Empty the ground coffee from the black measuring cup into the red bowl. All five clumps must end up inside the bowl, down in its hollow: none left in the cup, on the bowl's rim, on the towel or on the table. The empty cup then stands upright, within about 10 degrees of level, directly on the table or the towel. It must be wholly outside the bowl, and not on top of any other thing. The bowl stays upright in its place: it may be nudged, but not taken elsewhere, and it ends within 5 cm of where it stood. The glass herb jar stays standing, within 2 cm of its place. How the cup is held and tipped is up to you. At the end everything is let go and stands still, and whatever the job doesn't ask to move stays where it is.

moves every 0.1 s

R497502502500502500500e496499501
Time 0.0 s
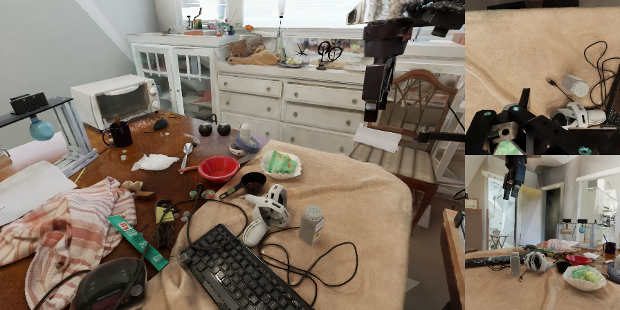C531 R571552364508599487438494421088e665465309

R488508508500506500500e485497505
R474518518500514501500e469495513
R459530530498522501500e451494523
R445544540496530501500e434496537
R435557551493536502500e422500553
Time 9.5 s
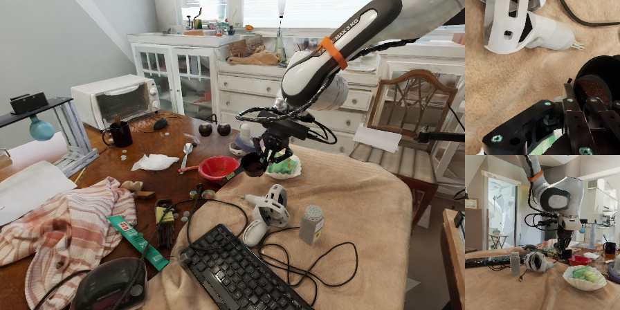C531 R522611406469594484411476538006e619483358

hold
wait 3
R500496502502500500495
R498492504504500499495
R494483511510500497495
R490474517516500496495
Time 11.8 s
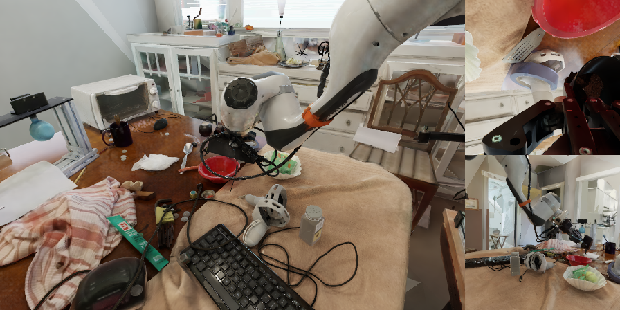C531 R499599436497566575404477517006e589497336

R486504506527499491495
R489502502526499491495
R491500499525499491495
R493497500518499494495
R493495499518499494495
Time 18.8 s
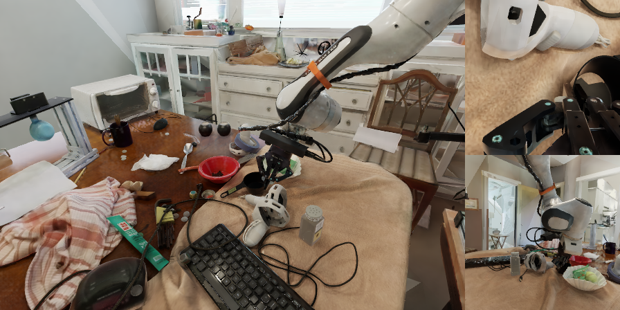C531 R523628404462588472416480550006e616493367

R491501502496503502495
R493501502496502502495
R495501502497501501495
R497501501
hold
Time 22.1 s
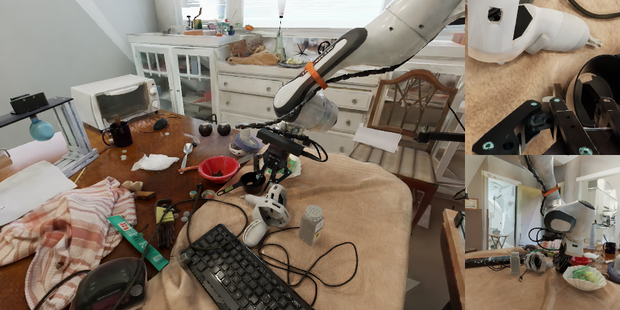C531 R520628405460586469418480553027e616495369

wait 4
R503494501
R505489502
R511474505500500500527
R517461507500499500527
R522450504500499500540
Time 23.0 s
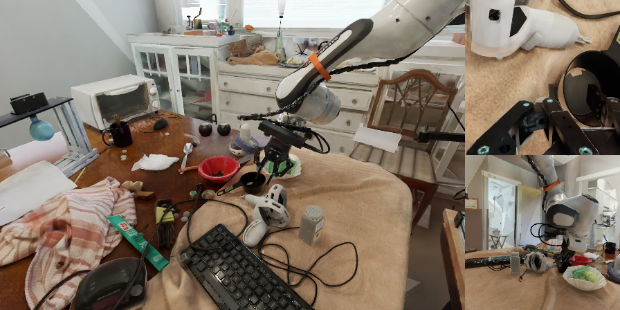C531 R521623407459586470418480553038e618493368

R527445499500499499540
R524455494500500499540
R520467491500500499533
R514483489499500499525
R509495490499499499517
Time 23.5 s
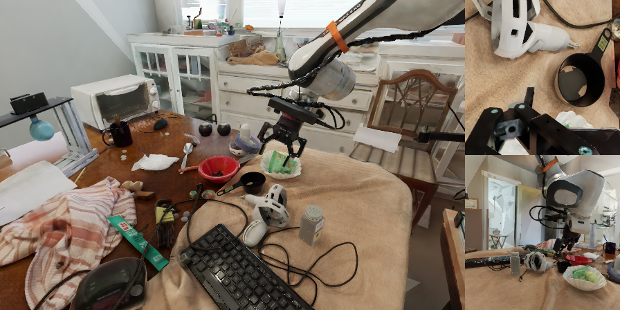C531 R528606408459586470418479553085e624482360

R506502492499499499508
R504504494
R503503496
R503502497
R502502497
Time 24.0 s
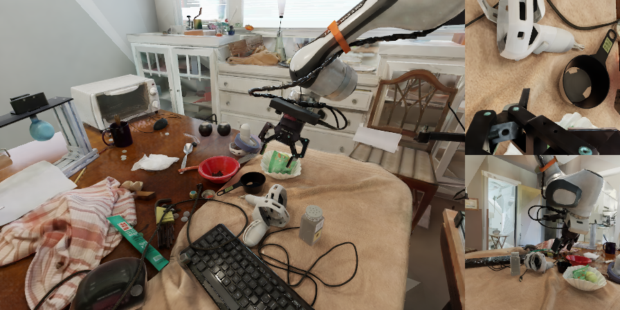C531 R529607407460586469418480553089e625482359

R501501498
hold
hold
hold
hold
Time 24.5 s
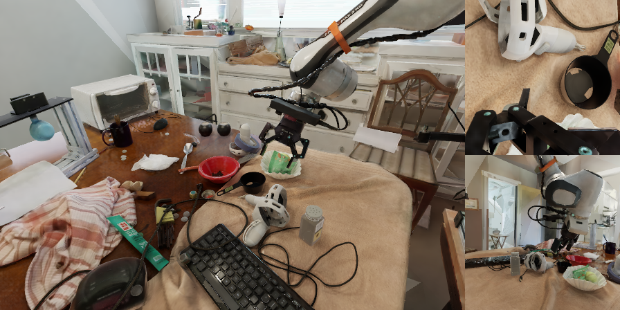C531 R529607407460586469417480553089e625482360

hold
hold
hold
hold
hold
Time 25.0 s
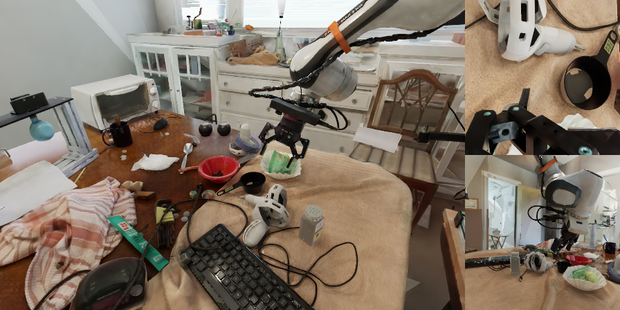C531 R529607407460586469417480553089e625482360

hold
hold
hold
hold
hold
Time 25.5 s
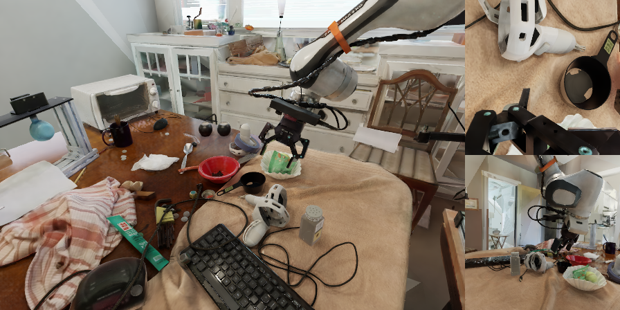C531 R529607407460586469417480553089e625482360

hold
hold
hold
hold
hold
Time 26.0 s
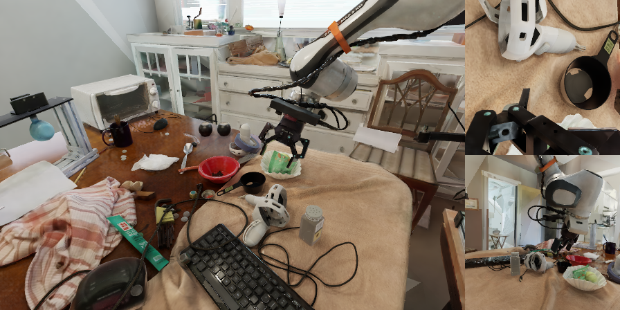C531 R529607407460586469417480553089e625482360

done
